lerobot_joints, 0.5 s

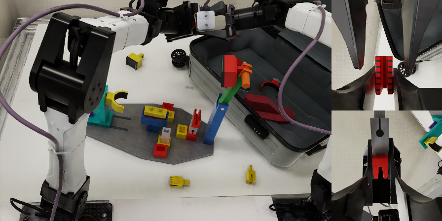R joints 16 114 99 -27 -52 95, 429 -17 261, 21 89 -41, -71 -15 -69, 42. L joints -27 104 80 1 32 58, 454 6 232, 46 -83 -32, -72 -13 -68, 21. Camera -252 190 710, 63 -15 -76, -8 -99 13
{"right_j1.pos": 16.0, "right_j2.pos": 113.9, "right_j3.pos": 98.9, "right_j4.pos": -27.1, "right_j5.pos": -52.4, "right_j6.pos": 95.3, "right_grip.pos": 49, "left_j1.pos": -26.6, "left_j2.pos": 104.1, "left_j3.pos": 80.4, "left_j4.pos": 1.1, "left_j5.pos": 32.4, "left_j6.pos": 58.4, "left_grip.pos": 24}

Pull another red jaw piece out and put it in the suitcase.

{"right_j1.pos": 15.9, "right_j2.pos": 115.2, "right_j3.pos": 99.3, "right_j4.pos": -25.8, "right_j5.pos": -50.2, "right_j6.pos": 95.5, "right_grip.pos": 48, "left_j1.pos": -26.6, "left_j2.pos": 104.1, "left_j3.pos": 80.4, "left_j4.pos": 1.1, "left_j5.pos": 32.4, "left_j6.pos": 58.4, "left_grip.pos": 0}
